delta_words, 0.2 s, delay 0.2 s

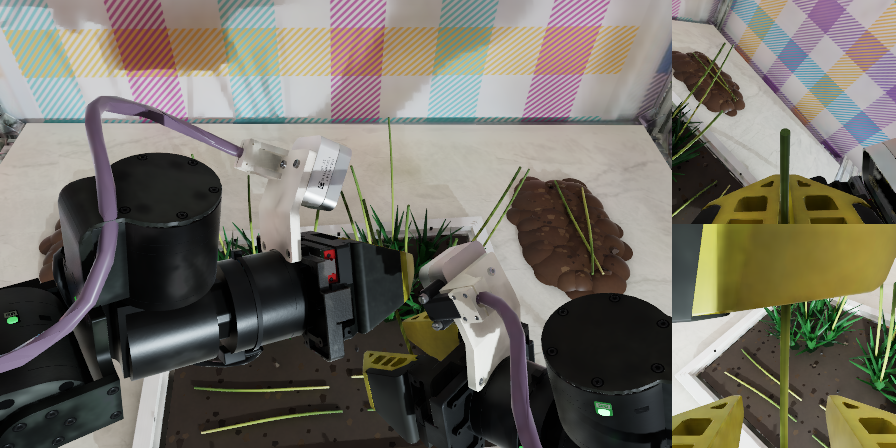R 46 371 214, -67 40 63, 72 12 69, 39. L 45 308 245, 87 23 44, 49 -58 -66, 3. Camera 585, 0 73 68, 100 0 0

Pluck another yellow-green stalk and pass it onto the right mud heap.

R up 1 close 22 L down 1 tipaway 0 close 3
